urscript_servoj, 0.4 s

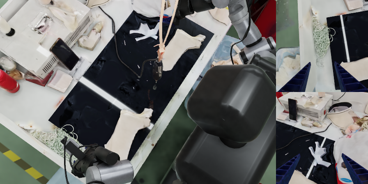R joints -7 -40 -33 -103 -70 75 -125, 447 -409 193, 76 32 -57, 40 -92 1, 103. L joints -18 56 -5 -143 41 102 48, 366 275 196, 56 5 -83, -7 -99 -11, 58. Camera 157 207 1226, 16 -23 -96, -83 -56 0
servoj([-0.1280, -0.6913, -0.5738, -1.8047, -1.2247, 1.3014, -2.1851]) # right
rq_move(0) # right
servoj([-0.3137, 0.9719, -0.0786, -2.5028, 0.7159, 1.7866, 0.8343]) # left
rq_move(113) # left

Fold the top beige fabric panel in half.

servoj([-0.4467, 0.9592, -0.3948, -2.4588, 0.6364, 1.8975, 0.6318]) # left
rq_move(148) # left
